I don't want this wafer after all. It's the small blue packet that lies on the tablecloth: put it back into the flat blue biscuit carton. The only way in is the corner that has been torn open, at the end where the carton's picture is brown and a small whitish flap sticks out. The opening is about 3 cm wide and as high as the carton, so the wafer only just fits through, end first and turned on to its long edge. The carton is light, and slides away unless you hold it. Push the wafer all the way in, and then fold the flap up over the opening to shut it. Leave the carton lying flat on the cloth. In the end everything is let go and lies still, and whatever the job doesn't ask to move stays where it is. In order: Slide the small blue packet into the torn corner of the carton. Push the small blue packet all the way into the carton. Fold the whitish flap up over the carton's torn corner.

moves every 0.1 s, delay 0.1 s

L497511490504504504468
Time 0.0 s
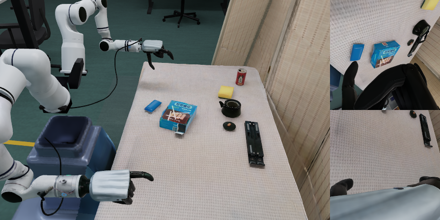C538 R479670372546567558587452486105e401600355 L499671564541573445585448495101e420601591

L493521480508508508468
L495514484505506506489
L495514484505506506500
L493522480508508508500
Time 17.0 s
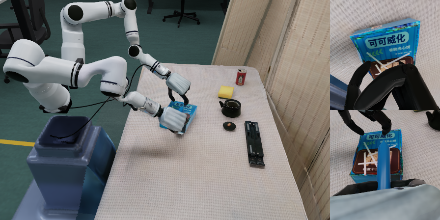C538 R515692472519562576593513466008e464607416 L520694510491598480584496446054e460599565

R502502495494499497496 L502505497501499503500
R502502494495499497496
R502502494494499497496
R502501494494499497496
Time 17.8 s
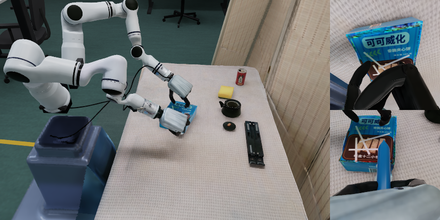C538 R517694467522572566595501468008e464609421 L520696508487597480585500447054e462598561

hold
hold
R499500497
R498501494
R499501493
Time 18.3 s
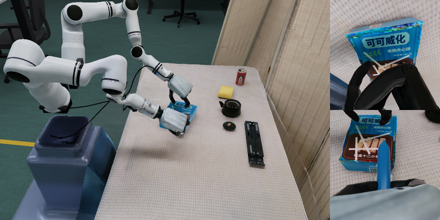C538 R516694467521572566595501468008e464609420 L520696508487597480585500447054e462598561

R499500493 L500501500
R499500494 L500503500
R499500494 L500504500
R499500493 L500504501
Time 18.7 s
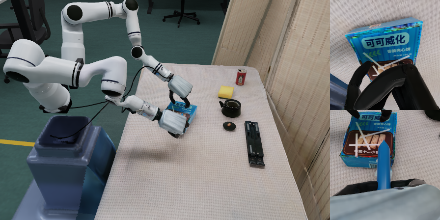C538 R516694464522572566595501468008e464609418 L520697508488597480585500447054e462598561

R499500493 L500505501
R499500493 L499505501
R499502494 L499505500
R499503494 L500505501
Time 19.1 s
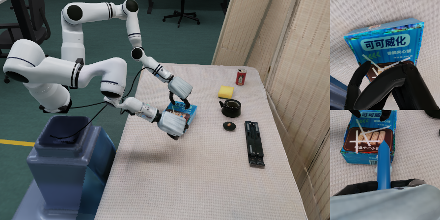C538 R515695462522572566595501468008e464609417 L520698508488597481585500447054e462600561

R499502496 L500504501
R499504498 L499504501
R500506498 L499504500
R499506499 L500504501
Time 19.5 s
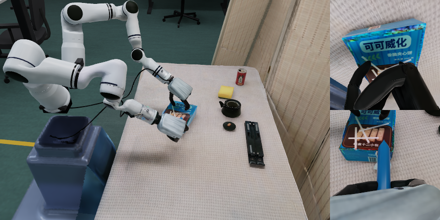C538 R515696460522572566595501468008e464610416 L520700508487597481585500447054e462601561

R499505500 L500503501
R500506500 L500503501
R500507499 L500503500
R499507499 L500503501
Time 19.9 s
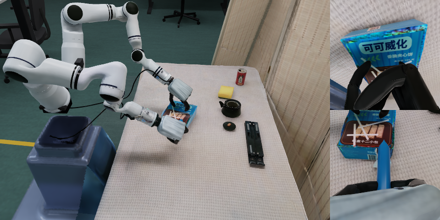C538 R515698460522572566595501468008e463611416 L521701508488597481585500447054e462602561

R499507500 L499503501
R499506500 L499503501
R500500500 L500500500
R500500500
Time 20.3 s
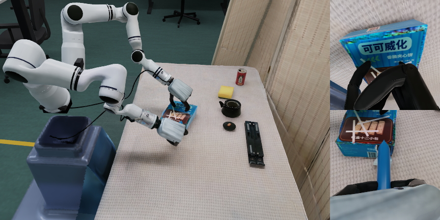C538 R515700460522572566595501468008e463613416 L521701508488597481585500447054e462603561

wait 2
L500501500
L500502500
L500502500
hold
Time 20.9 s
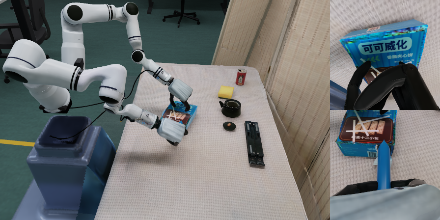C538 R515701460522572566595501468008e463613416 L521701508488597480585500447054e462603561

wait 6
R500503500
R501506500
R500506500
R500506500
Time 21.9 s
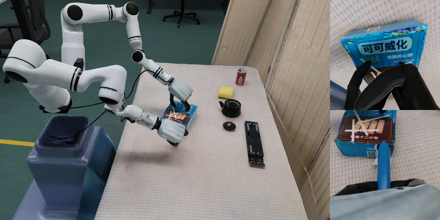C538 R515702460522572566595501467008e462614416 L521701508488597480585500447054e462603561

R501507500
R500507499
R500506499
R500507500
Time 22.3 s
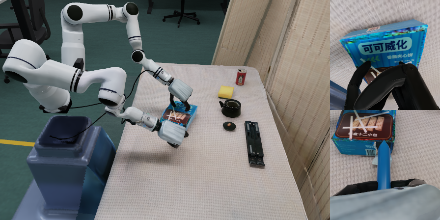C538 R515704460522572566595501467008e462616417 L521701508488597480585500447054e462603561

R499506500
R499507499
R500507499
R499506499
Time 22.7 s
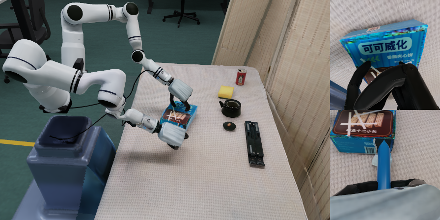C538 R515707460522572566595501467008e461618417 L521701508488597480585500447054e462603561

R499504500
R500503499
R500503499
R499504499
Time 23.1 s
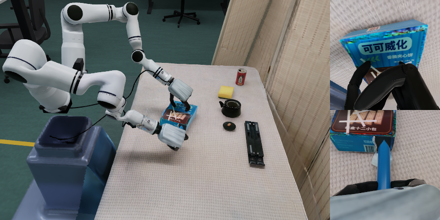C538 R515708460522572566595501467008e461619418 L521701508488597480585500447054e462603561

R500500500
R500500500
hold
hold
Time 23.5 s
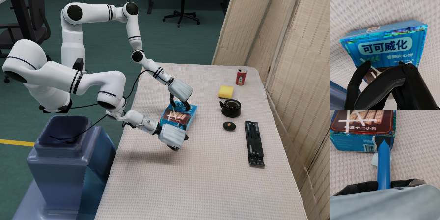C538 R516708460522572566595501468008e460619418 L521701508488597480585500447054e462603561

hold
R500500501498500501496
R501499502497501501496
R501499505
R502500506
R502501507
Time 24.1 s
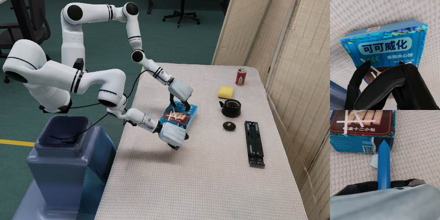C538 R516708461522574564594501467008e461619420 L521701508488597480585500447054e462603561

R501501507
R500501506
R500501506 L499502500
R500501507 L499502500
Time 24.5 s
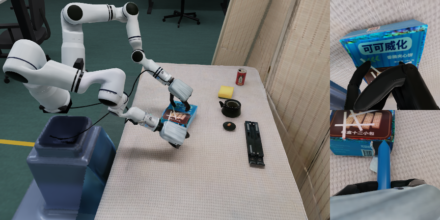C538 R517708463522574564594500466008e460620422 L521701508488597480585500447054e462603561

R500501507
R500501507 L499502500
R501501507 L499502500
R501501507 L499502500
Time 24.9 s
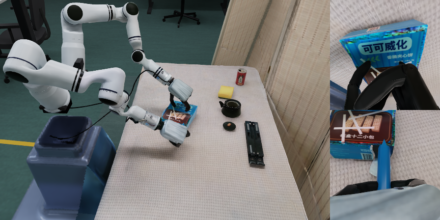C538 R518708465522574564594500466008e460620423 L521701508488597480585500447054e462603561

R501501507 L499502500
R500501508 L499502500
R500501508 L499502500
R500501508501499500496 L499502500
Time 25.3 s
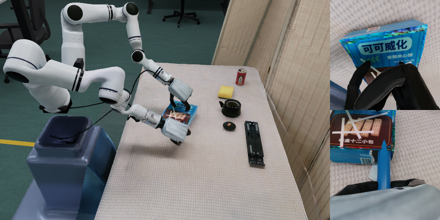C538 R519708468523574564594500466008e460620425 L521701508488597480585500447054e462603561

R501501508 L499502500
R501501508e500496510 L499502500
R501501508e500496511 L499502500
R500502507 L499502500
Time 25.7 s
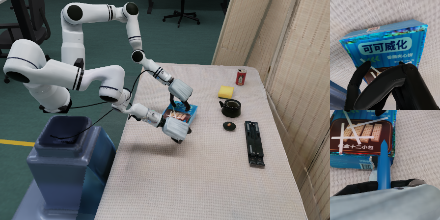C538 R520708470523573565594500466008e459620427 L521701508488597480585500447054e462603561

R500502507 L498502500
R500500500500500500496 L498502500
R500500500 L497502500
L498502500
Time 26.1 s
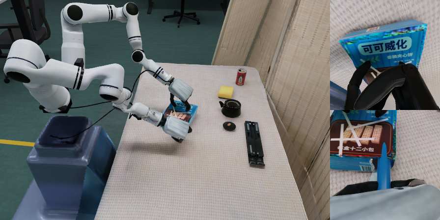C538 R520708471523573565594500467008e459620429 L521701508488597480585500447054e462603561

L498502499
L498502499
L498502500
R500500501498499501496 L498502500
R500500503497498502496 L498502500
R501500506 L498502499
R502500508 L498502499
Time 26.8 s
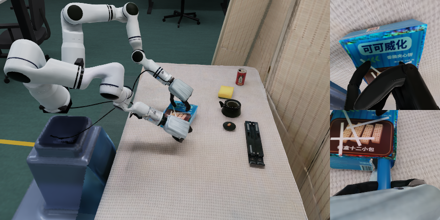C538 R521708472521575563595500468008e460619430 L521701508488597480585500447055e462603561

R500500507 L498502500
R500501507 L498502500
R501501507 L498502500
R500501506 L498502500
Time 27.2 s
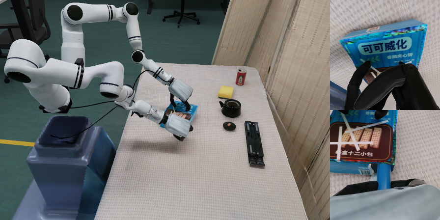C538 R522708474521575563595500468008e459619432 L521701508488597480585500447055e462603561

R499501507501500500496 L498502499
R500501508 L498502499
R499501507 L498502500
R499500505e501496505 L498502500
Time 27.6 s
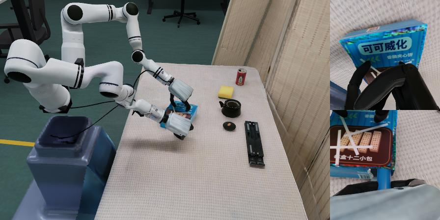C538 R522708476522575563595500468008e458620433 L521701508488597480585500447055e462603561

R499500503e501496504 L498502499
L498502499
L498502500
L498502500
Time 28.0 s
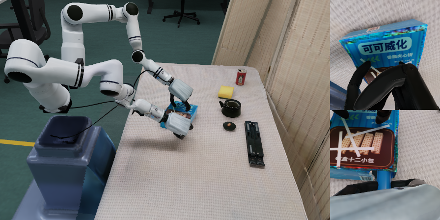C538 R522708477521574563595501468008e458619434 L521701508488597480585500447055e462603561

L498502499
L498502499
L498502500
R500500500501500500537 L498502500
R500500500501500500537 L498502500
R500501499500500500522 L498502500
R500500500500500500506 L498502500
L498502500
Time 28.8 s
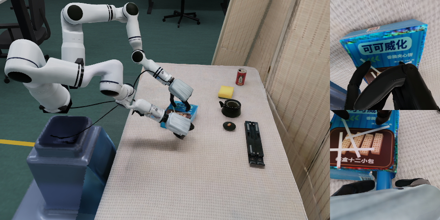C538 R522708477521574564595501468034e459619434 L521701508488597480585499447055e462603561

L498502500
L498502500
L498502500
L498502500
R497502492 L498502500
R495503485 L498502500
R496502482 L498502500
R499500490 L498502500
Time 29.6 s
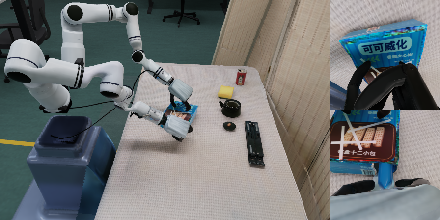C538 R520709473521574564595501468034e459619432 L521701508488597480585499447055e462603561

R500503494498500500500 L498502500
R499505495 L498502500
R498507494 L498502500
R498506495499500500500 L498502500
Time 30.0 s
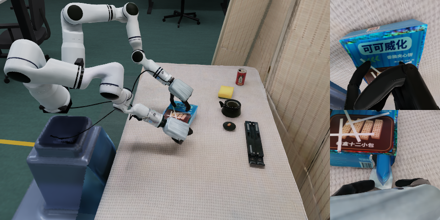C538 R520710471521575563595501468034e459620430 L521701508488597480585499447055e462603561

R499505495 L498502500
R498505495499501500500 L498502500
R498506495 L498502500
R499504497 L498502500
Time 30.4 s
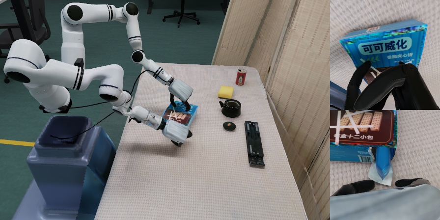C538 R519712469521575562594500467034e459621430 L521701508488597480585499447055e462603561

L498502500
L498502500
L498502500
L498502500
L498502500
L498502500
L498502500
R500500500499500500463 L498502500
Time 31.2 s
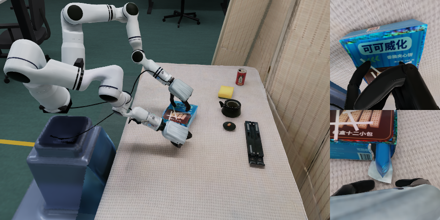C538 R519713468521576562594500467034e458622430 L521701508488597480585499447055e462603561

R500500500499500500463 L498502500
R500500501500500500493 L498502500
L498502500
L498502500
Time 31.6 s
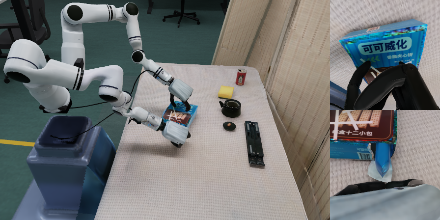C538 R519713468521576561594500467000e458622430 L521701508488597480585499447055e462603561

L498502500
R501500503 L498502500
R501500506 L498502500
R501500506 L498502500
R501500506 L498502500
R502500506 L498502500
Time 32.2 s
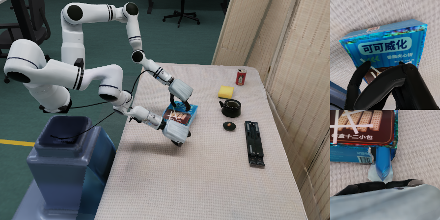C538 R520713470521576561594500467000e458622432 L521701508488597480585499447055e462603561

R501500506 L498502500
R501500506 L498502500
R502500507 L498502500
R502500506 L498502500
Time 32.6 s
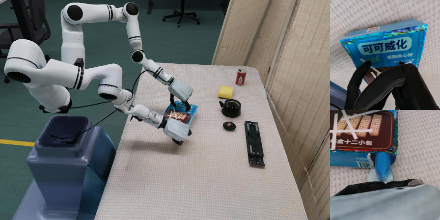C538 R521713472522576561594500467000e457622433 L521701508488597480585499447055e462603561

R501501506 L498502500
R502501506 L498502500
R501500506 L498502500
R501500506 L498502500
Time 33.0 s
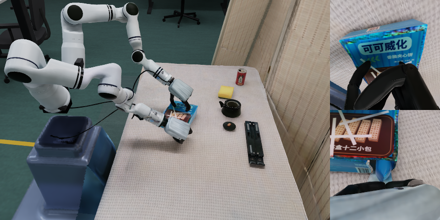C538 R522713474521576561594500467000e456623436 L521701508488597480585499447055e462603561

R502500507e498498510 L498502500
R501500506e498498510 L498502500
R501500505 L498502500
R501501504 L498502500
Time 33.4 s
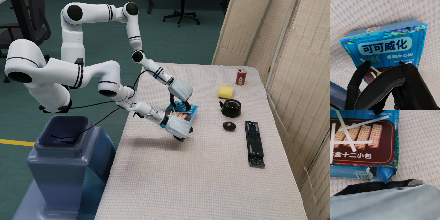C538 R522713477521576561594500467000e456622438 L521701508488597480585499447055e462603561

R501501504 L498502500
R501500504 L498502500
R501500504 L498502500
R501500504 L498502500
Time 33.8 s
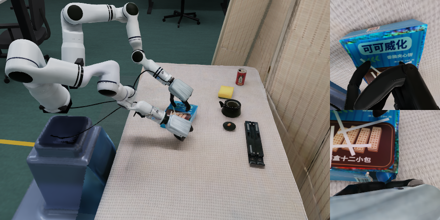C538 R523713478521576561594500467000e455623440 L521701508488597480585499447055e462603561

R500501504 L498502500
R500500504 L498502500
R500500504 L498502500
R501500503 L498502500
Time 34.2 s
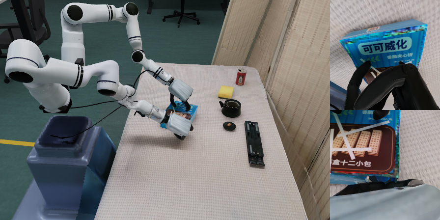C538 R523713480521576561594500467000e454623441 L521701508488597480585499447055e462603561

R501500504 L498502500
R501500505e498498508 L498502500
R500500500 L498502499
R500500500500500500500 L497502499
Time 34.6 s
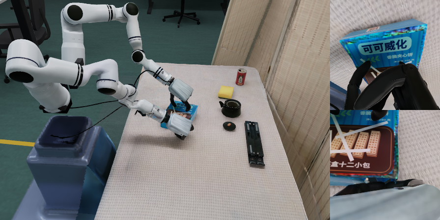C538 R524713480522576561594500466000e454623443 L522701509488597480585499447055e462603561

L497502499
L497502499
L497502499
L497502499
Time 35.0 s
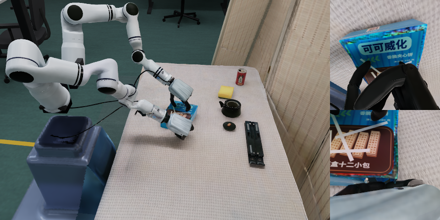C538 R524713480522576561594500466000e454622443 L522701509488597480585499447055e462603561

R498499491494499502500 L497502499
R496498481488499504500 L497502499
R499495476486500504500 L498502499
R499495478487500505500 L497502499
R499497487493500503500 L497502499
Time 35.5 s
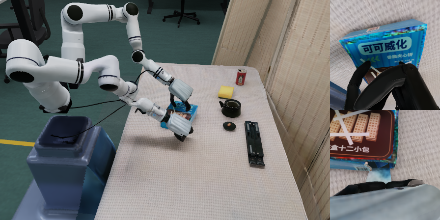C538 R522713473516587547595500468000e456619442 L522701509488597480585499447055e462603561

R501499489498501500500 L497502499
R501503487498500500500 L497502499
R503502485 L498502499
R503501488498500500500 L498502499
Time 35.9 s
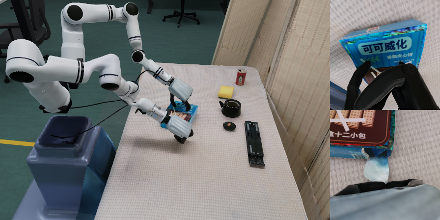C538 R522713468514589543595500468000e457618441 L522701509488597480585499447055e462603561

R502502490 L497502499
R502501493 L497502499
R501503495 L497502499
R502505497 L497502499
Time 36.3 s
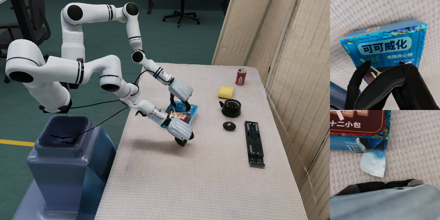C538 R522714465514590542595500468000e457618440 L522701509488597480585499447055e462603561

R501507498 L497502499
R500505498 L497502499
R500503498 L497502499
L497502499
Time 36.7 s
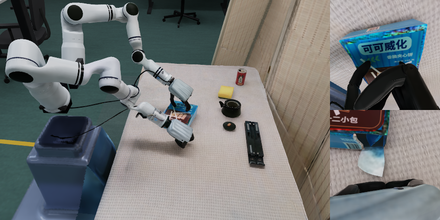C538 R522716465514590542595500468000e457620440 L522701509488597480585499447055e462603561

L498502499
L497502499
L497502499
L497502499
L498502499
L498502499
R499501501 L497502499
R499502502 L497502499
R498503503 L497502499
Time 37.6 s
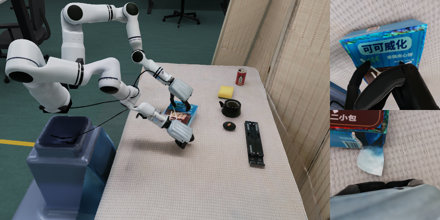C538 R522716464514590542595500468000e456620440 L522701509488597480585499447055e462603561

R498503503 L497502499
R498503503 L497502499
R500502502 L498502499
R500502501 L497502499
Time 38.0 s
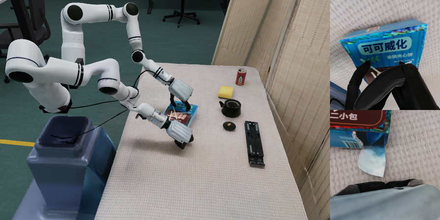C538 R522717465514590541595499468000e455621441 L522701509488597480585499447055e462603561

R499502501 L497502499
R500500500 L498502499
L497502499
L497502499
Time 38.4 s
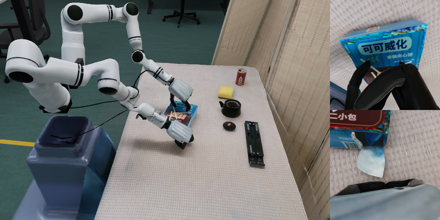C538 R522717465515590542595499468000e455622441 L522701509488597480585499447055e462603561

L498502499
R501500503 L498502499
R502499507 L497502499
R502500510 L497502499
R502500511 L497502499
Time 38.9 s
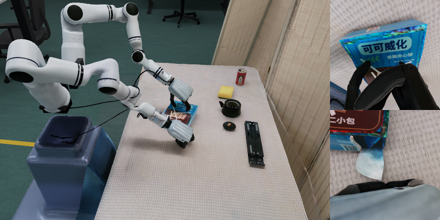C538 R523717466514590541595499468000e455622442 L522701509488597480585499447055e462603561

R501497510 L497502499
R500494510 L497502499
R501491507 L497502498
R503489504 L497502498
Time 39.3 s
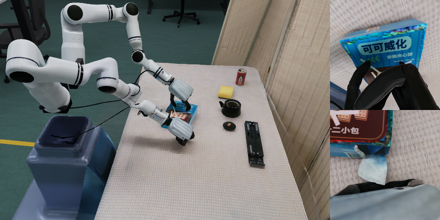C538 R523716469514590542595500468000e454622443 L522701509489597480585499448055e462603561

R502490505 L497502498
R501490505 L497502498
R500492507 L497502498
R500494508 L497502498
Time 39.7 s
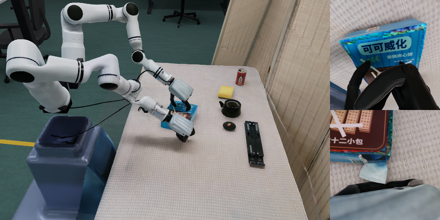C538 R524712471514590542595500468000e455619444 L522701509489597480585499448055e462603561

R499494510 L497502498
R498493511 L497502498
R498492511 L497502498
R498493510 L497502498
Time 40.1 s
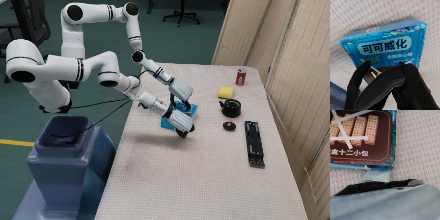C538 R523710475514590542595500468000e455618446 L522701509489597480585499448055e462603561

R500495506 L497502498
R500498502 L497502498
L497502498
L497502498
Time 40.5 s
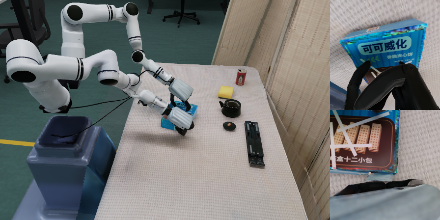C538 R523709476514590542595500468000e454617447 L522701509489597480585499448055e462603561

L497502498
L497502498
L497502498
L497502498
R501500502505499498500 L497502498
R502500504510499496500 L497502498
R503500501506499497500 L497502498
R504500501503498498500 L497502498
R503500502 L497502498
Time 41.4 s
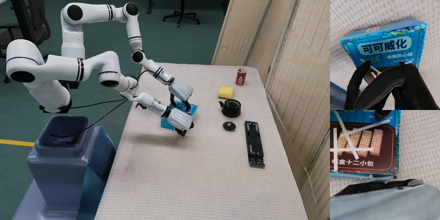C538 R523709478517584551595499469000e456617444 L522701509489597480585499448055e462603561

R502500501 L497502498
R502499503 L497502498
R501500504 L497502498
R501501504 L497502498
